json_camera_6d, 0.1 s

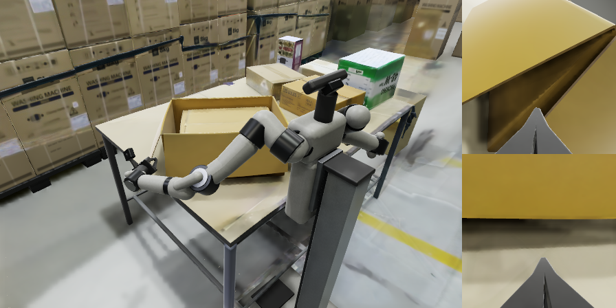R 401 -71 1627, -96 24 10, -5 -55 84, 0. L -332 26 1293, 32 -48 82, 73 -43 -54, 0. Camera 910, 0 -83 -56
{"right": {"position": [0.401, -0.071, 1.627], "rotation": [-0.258, -0.801, -0.541, -0.051, -0.548, 0.835], "gripper": 0.000}, "left": {"position": [-0.332, 0.026, 1.293], "rotation": [-0.606, -0.767, -0.209, 0.727, -0.428, -0.537], "gripper": 0.000}}

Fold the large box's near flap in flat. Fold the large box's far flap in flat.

{"right": {"position": [0.390, -0.068, 1.627], "rotation": [-0.238, -0.796, -0.556, -0.056, -0.560, 0.827], "gripper": 0.000}, "left": {"position": [-0.332, 0.027, 1.297], "rotation": [-0.614, -0.757, -0.223, 0.727, -0.432, -0.533], "gripper": 0.000}}
